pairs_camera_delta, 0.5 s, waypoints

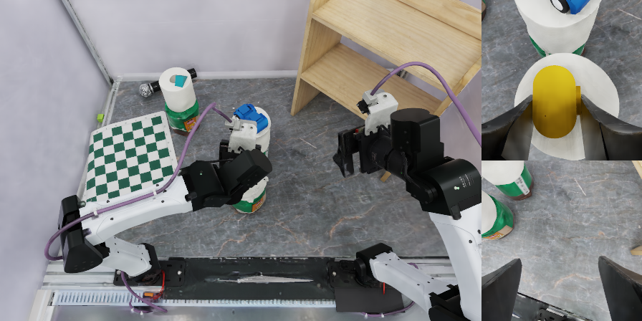R 252 -23 713, -28 -36 89, 93 -33 16, 79. L 3 3 819, 15 -48 86, 98 15 -9, 42. Camera 951, -3 -49 -87

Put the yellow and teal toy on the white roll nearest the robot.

R: rotation rx=+0.0 ry=-0.1 rz=+0.0 grip=-1 | L: position x=-4 y=+5 z=+9 rotation rx=-0.7 ry=+0.0 rz=+0.5 grip=-42
